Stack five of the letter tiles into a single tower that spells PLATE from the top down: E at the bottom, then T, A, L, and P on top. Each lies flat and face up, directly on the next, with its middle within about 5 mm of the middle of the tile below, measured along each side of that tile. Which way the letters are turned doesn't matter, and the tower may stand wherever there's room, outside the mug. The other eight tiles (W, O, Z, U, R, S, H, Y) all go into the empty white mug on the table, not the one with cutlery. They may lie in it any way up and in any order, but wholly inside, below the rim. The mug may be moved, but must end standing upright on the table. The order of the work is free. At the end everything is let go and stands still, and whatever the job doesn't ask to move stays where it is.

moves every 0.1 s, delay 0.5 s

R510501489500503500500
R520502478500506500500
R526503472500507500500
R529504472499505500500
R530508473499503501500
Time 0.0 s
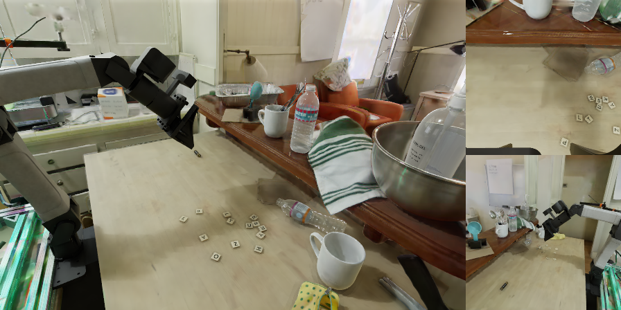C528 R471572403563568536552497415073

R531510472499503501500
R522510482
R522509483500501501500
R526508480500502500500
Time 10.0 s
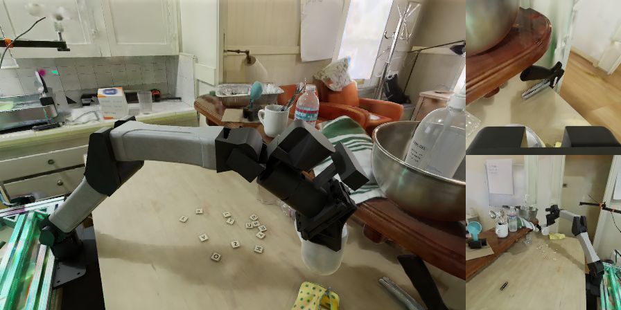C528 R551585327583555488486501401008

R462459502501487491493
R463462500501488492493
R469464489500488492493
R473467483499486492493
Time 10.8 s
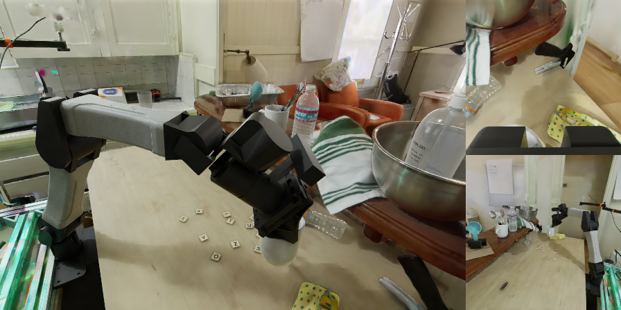C528 R531583326580560505502506400008

R490499495499481493493
R493512499499483493493
R496511505500487494493
R497517510501491496493
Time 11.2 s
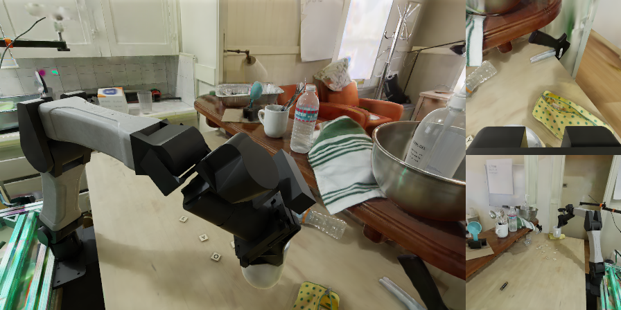C528 R521585314577562514511508401008

R501517511501493495493
R501517512501495496493
R499512513502496497493
R499503512502496496493
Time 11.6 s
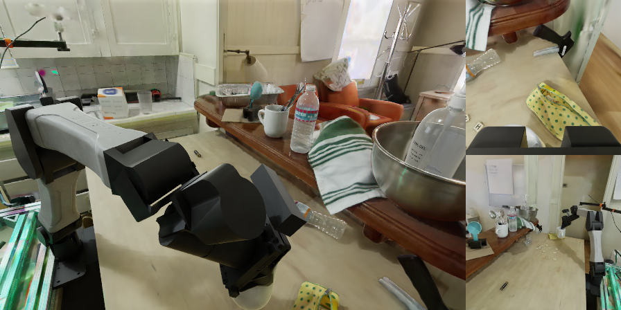C528 R518589309576561523525506403008

R499499512502496496493
R499498512502497496493
R499499511502497497493
R498499512502497497493
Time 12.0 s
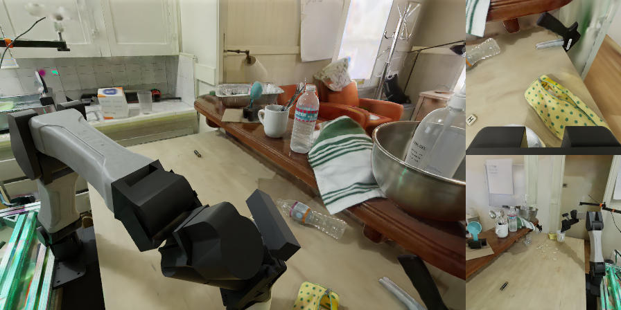C528 R518598309576560525528505404008

R498501512502497498493
R497503512502497498493
R496505512502498499493
R495504511503498500493
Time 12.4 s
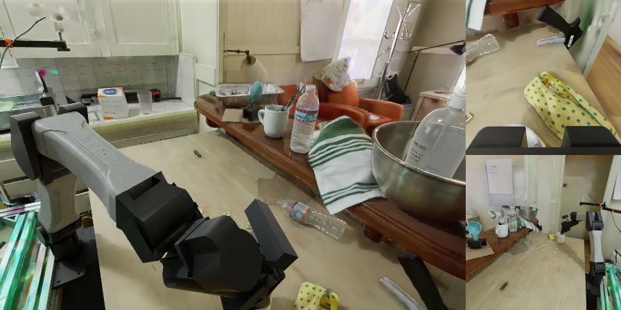C528 R519601309577559525528504404008

R493503511503498501493
R493503511503499501493
R494503512503499501493
R493503512503499501493
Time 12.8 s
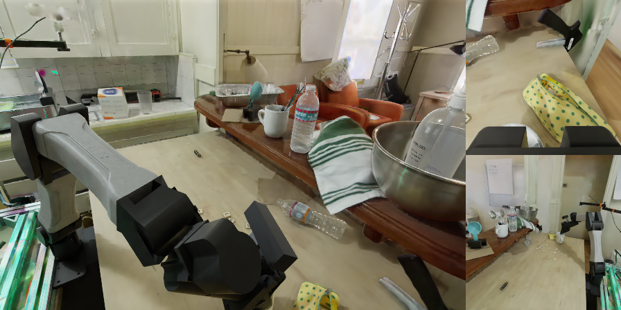C528 R520601309578557526529503404007

R493503511503499501493
R493503511503499502493
R495503509502499502493
R497502507
R498502506
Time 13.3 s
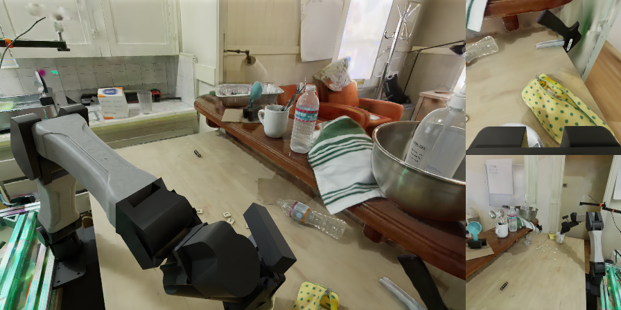C528 R520601309579556526529503404007

R499502505
R499502504
R500501503
R500501502
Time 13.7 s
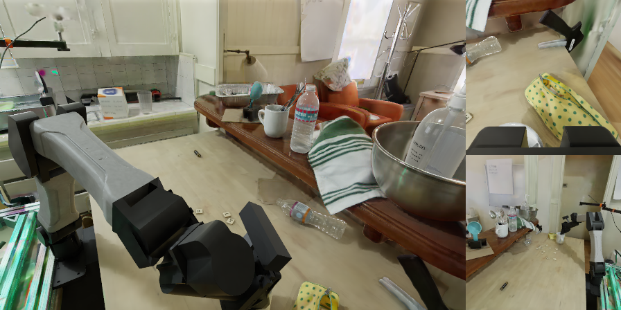C528 R519601310579556527530504405007

hold
hold
hold
R501501500500500500524
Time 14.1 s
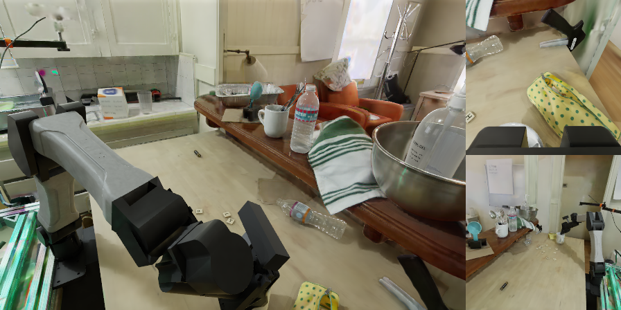C528 R518602311578556528530505405007

R501501500500500500524
R501501500500500500521
R503495494498500498500
R503494490497501497500
R503493491497501497500
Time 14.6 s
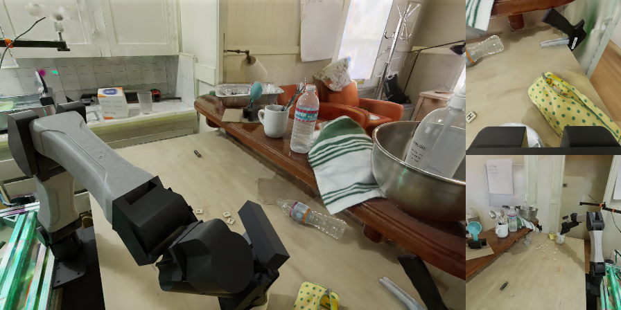C528 R518602311578556528530505405010

R503494491498501497500
R502495493
R502482496497500496500
R501470497495500494500
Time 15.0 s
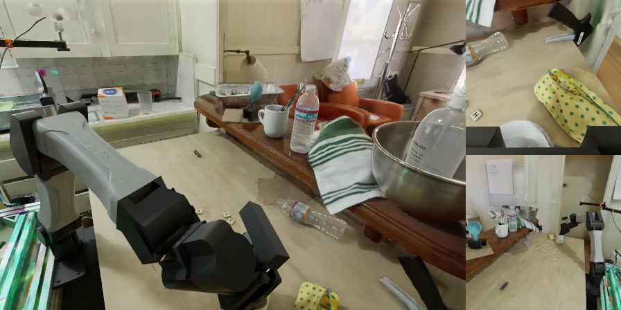C528 R517604314576558530531508405031

R504455500494499492500
R506442503493499491500
R503437512493498493500
R499440519494498496500
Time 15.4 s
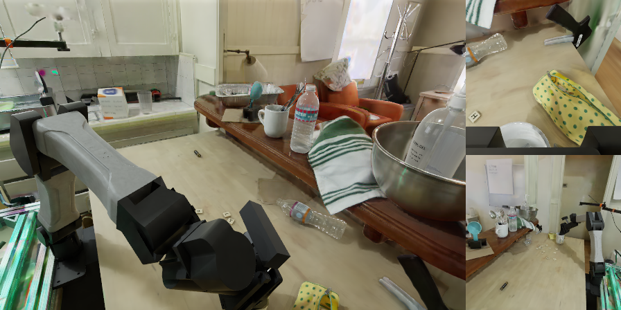C528 R518603313577557529531507405031

R496457534495497501500
R495472542495497505500
R495483533496498505500
R495491529495500506500
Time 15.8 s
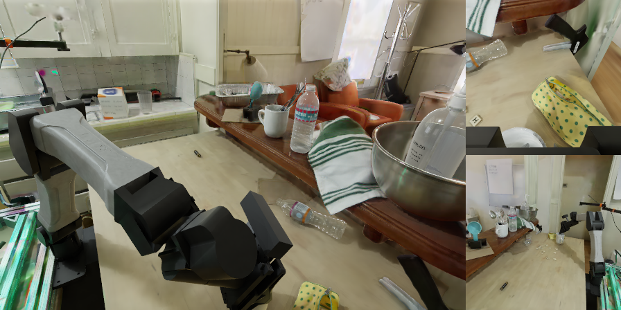C528 R519594313578556528531504405031

R492497529494501509500
R491499531494501510500
R492502533494501510500
R493505531493501511500
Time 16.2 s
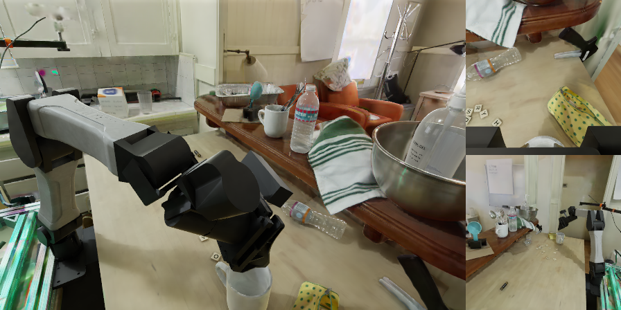C528 R517587325573561530535504407031

R492506525494502510500
R491511524493503511500
R489517524493503513500
R489516519494503512500
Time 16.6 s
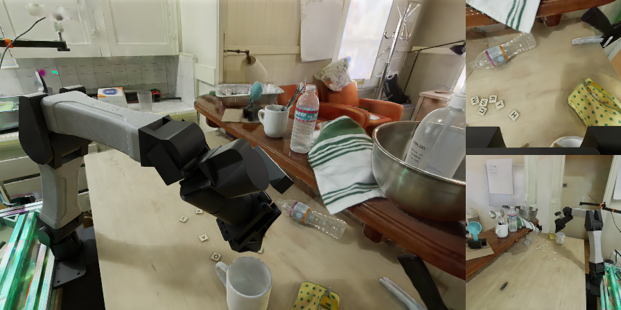C528 R515592335563572529537505407031

R489522521494504512500
R489528522494504513500
R489528518495504512500
R489533517497503510500
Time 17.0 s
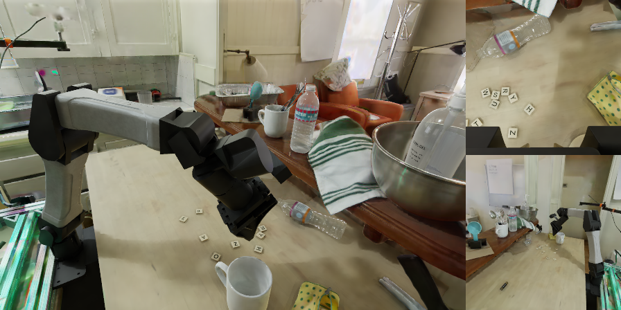C528 R511596344553581524536504407031

R490534512497504508500
R491533512498504507500
R493524511498503505500
R494521509499502504500
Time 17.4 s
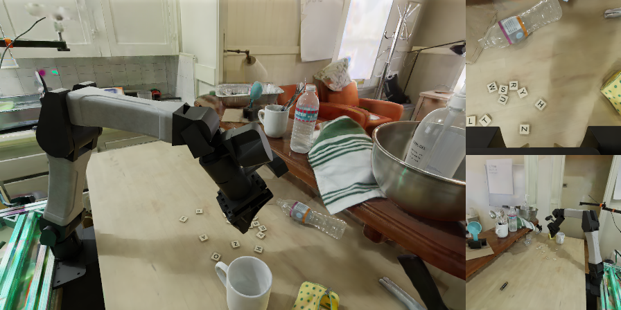C528 R509599351547586518536500407031

R494519506499501503500
R494518506500501503500
R494517506500501503500
R495516507
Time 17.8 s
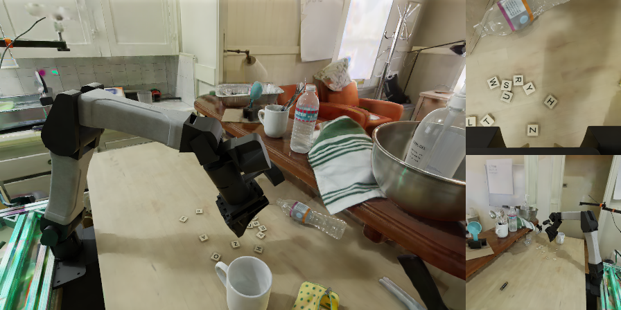C528 R508607354543589515533500406031

R494516507500500503500
R493516507500500503500
R494513506500500503500
R494510506500500503500
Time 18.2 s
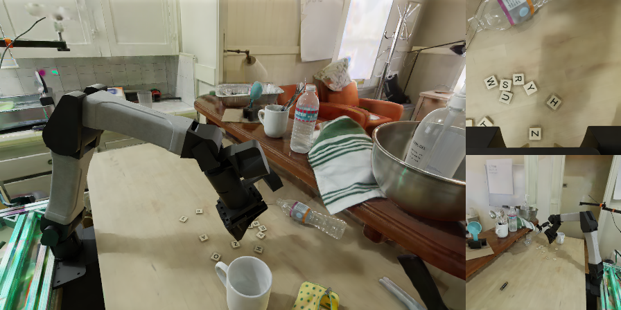C528 R507611355543589514532499405031

R495508505
R495508505
R495508505
R495508505
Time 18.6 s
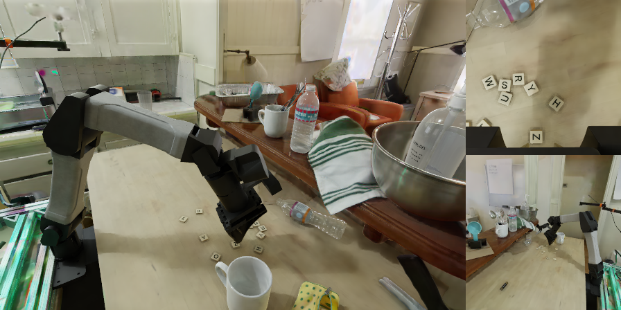C528 R507614355543589514532499405031

R496506504
R498504502
R499502501
R499502500
hold
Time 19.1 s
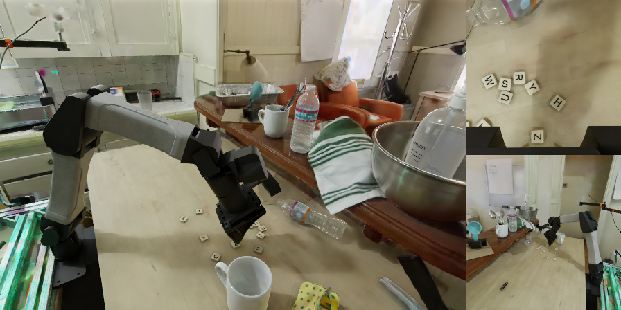C528 R506615356541590514532499405031

hold
hold
hold
R501506501
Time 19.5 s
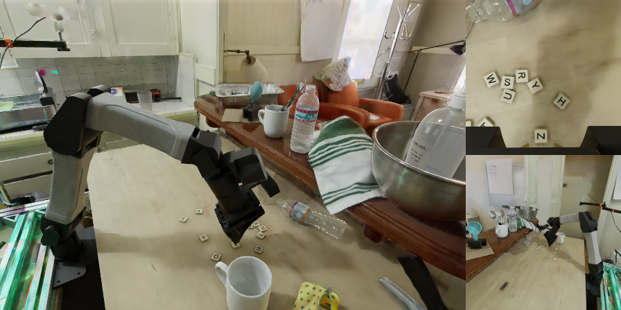C528 R506616357541590514532500405031

R502510501
R502512501
R501512501
R500509501
R500508501
R500509501
R500510500
R499509500
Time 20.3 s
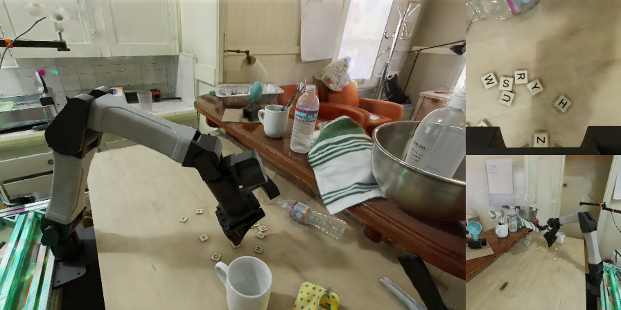C528 R507618357541590514532500405031

R500506500
R500503500
R501502500
R501502500
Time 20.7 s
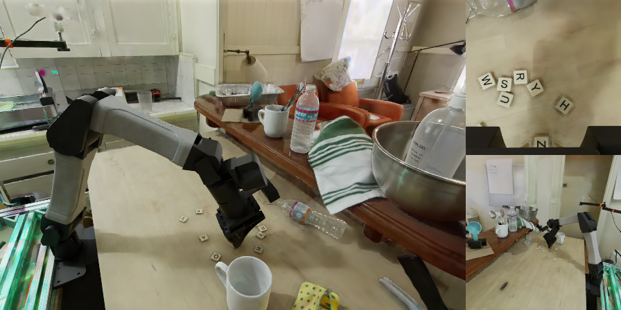C528 R507620357542590514532499405031

R501502500
hold
hold
hold
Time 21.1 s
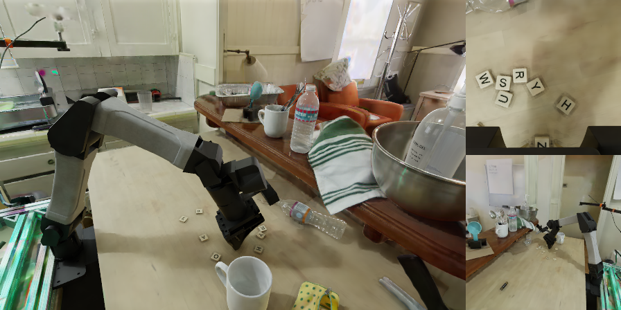C528 R507621357541590514532500405031

R500501500500499500479
R500501500500499500479
R500501500500499501492
hold
R500500499499500500495
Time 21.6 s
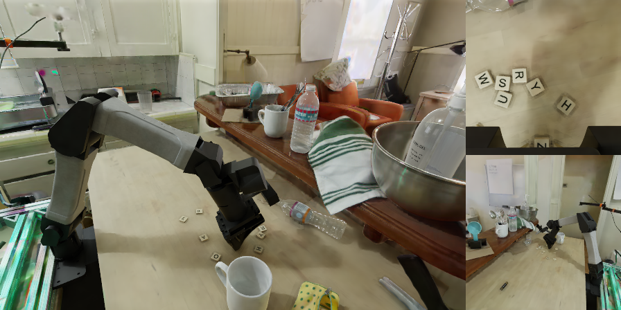C528 R507622357541590514532500405031

R500500500500500501495
R505485499499500496505
R510469499499500491500
R513452493499502488500
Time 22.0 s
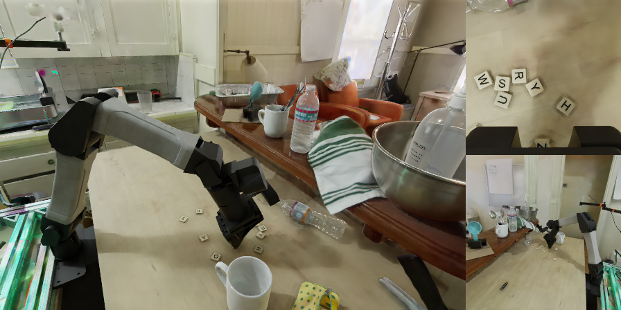C528 R507622357541590513532499405015

R516435487500505486500
R514426477500512486500
R509423471501518487500
R505433463501524491500
R504444461501526493500
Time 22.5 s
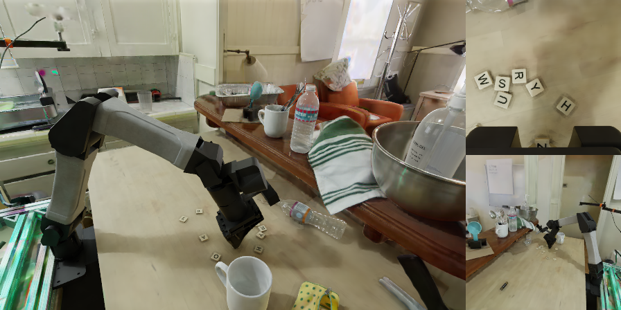C528 R507621357541590513532499405015

R506450461501527493500
R507457460501528495500
R508461452501529496500
R509463446500530496500
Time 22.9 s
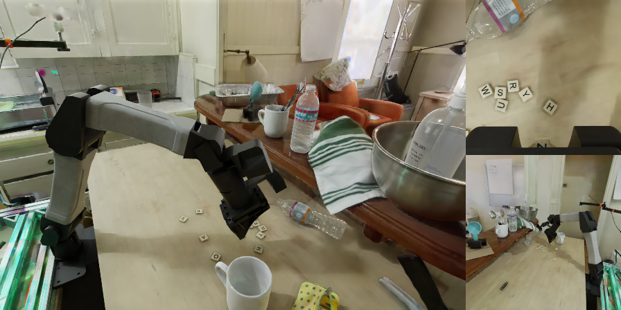C528 R510607352545589509521499402015

R505474444500524497500
R501482445500518498500
R498489461500511500500
R498502471500505500500
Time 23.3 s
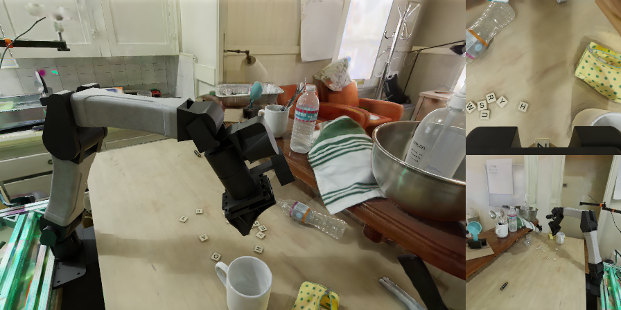C528 R512594340548588497496499400015

R498511477500501501500
R500519485
R500527492
R497529495
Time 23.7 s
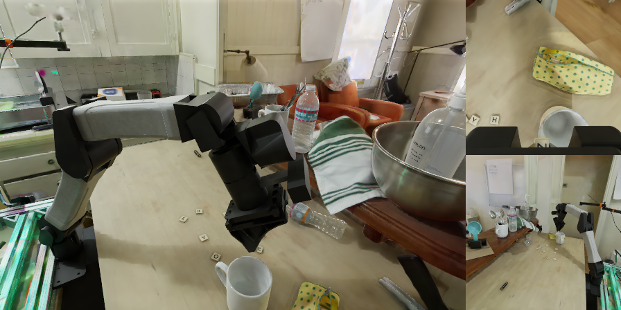C528 R513590324545589488475499403015

R495518497
R496505497
R497497496500500497500
R497492496499500496500
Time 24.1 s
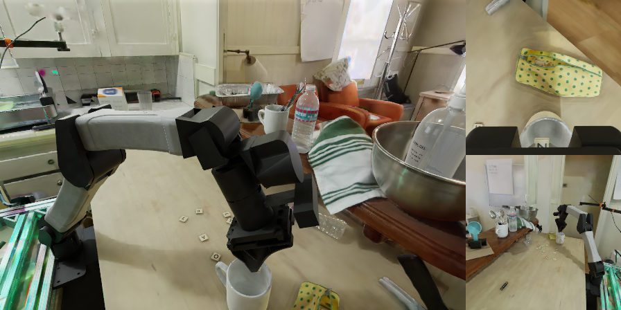C528 R514597319543589487474498403015

R498491496499500496500
R495493497
R496491497500500497500
R496492497500500497500
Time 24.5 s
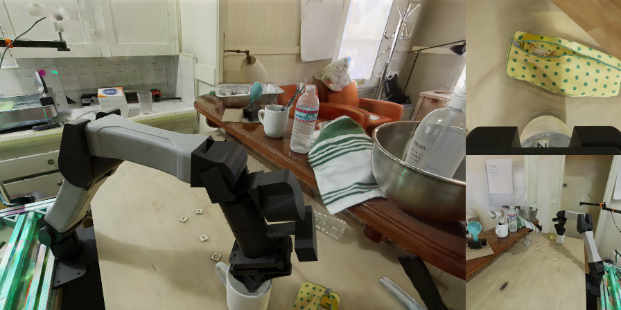C528 R514608319540591488475499403015

R495492497
R495492497
R494492497
R494492497
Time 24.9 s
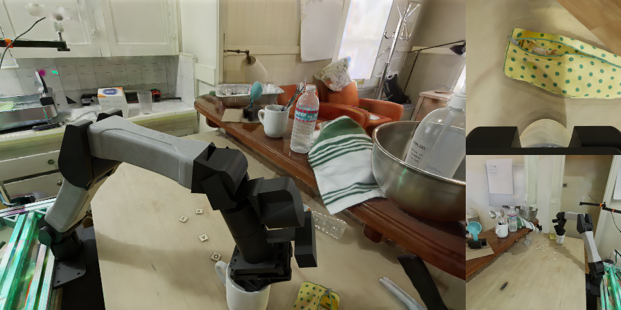C528 R514610319540591488475499403015

R494492497
R494492497
R495493497
R497493498
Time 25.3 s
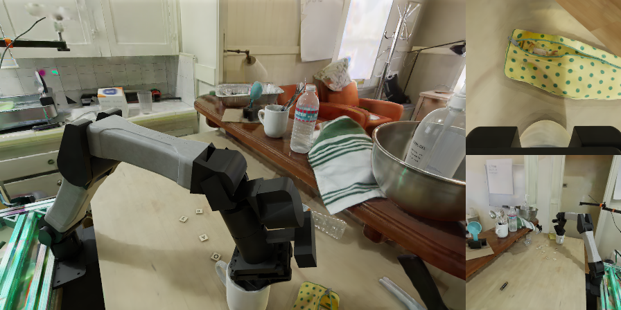C528 R515610319541591488475499403015

R499493499
R499493499
R500493499
R500493499
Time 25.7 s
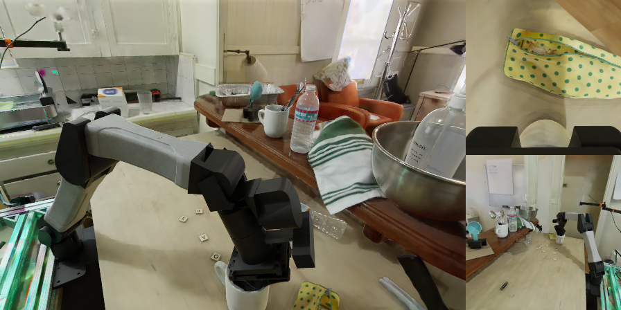C528 R514610319541590488474499403015

R501494500
R501494500
R501495500
R501497500
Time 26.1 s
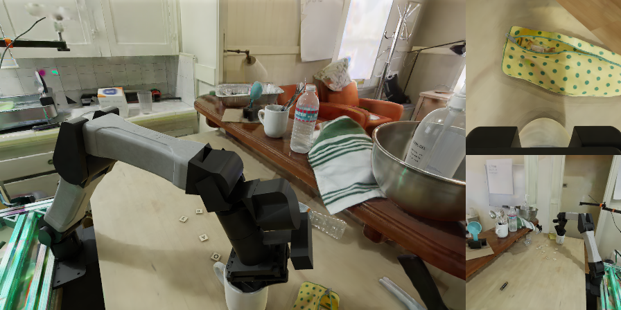C528 R513610319541590489475499403015

hold
R501499501
R501499500
hold
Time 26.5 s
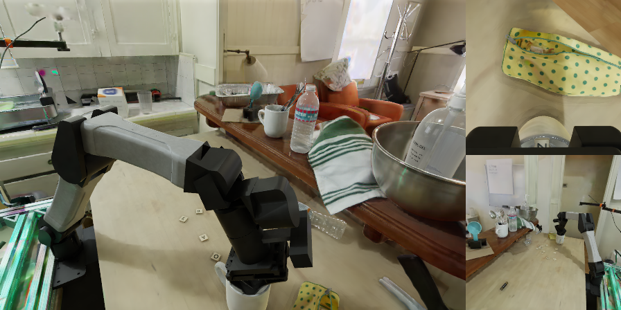C528 R513609318542590488475499403015

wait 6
R501499500500500500514
R501499500500500500508
hold
hold
hold
hold
hold
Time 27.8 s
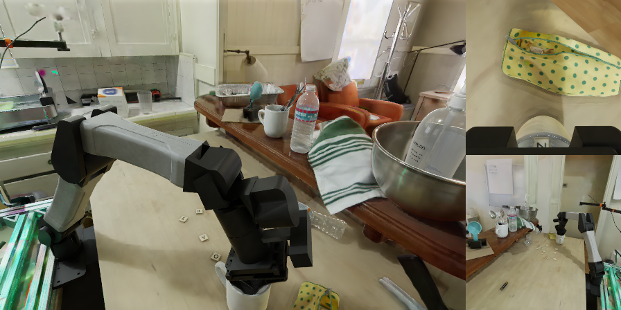C528 R513608318542590488475499403024

hold
R500489500499500497500
R500476500498500494500
R506461499497500493500
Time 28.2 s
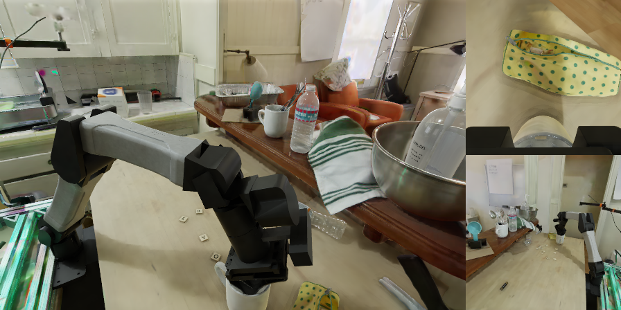C528 R513608318542590488475499403022

R512450498497500492500
R508442503497500493500
R500448509499501497500
R488483520502502505511
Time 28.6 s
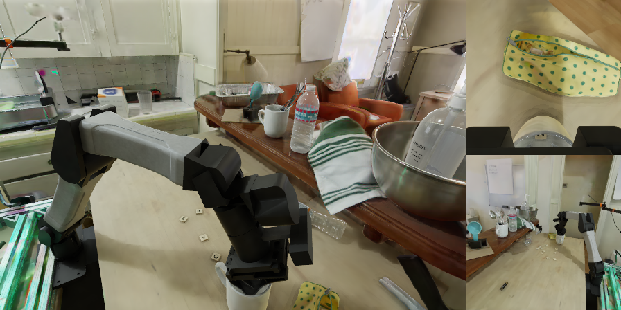C528 R513607318543590488475499403022

R487511527503503508512
R479530534504503513506
R482521524503503510500
R482512521500506504500
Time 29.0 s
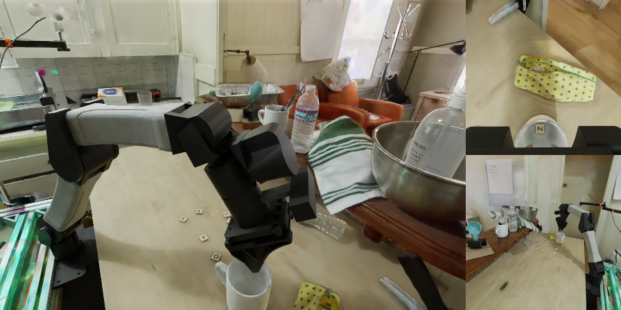C528 R512582319551585485474499403025

R479512523499508502500
R474518529499509503500
R483515523500507503500
R485522520500508502500
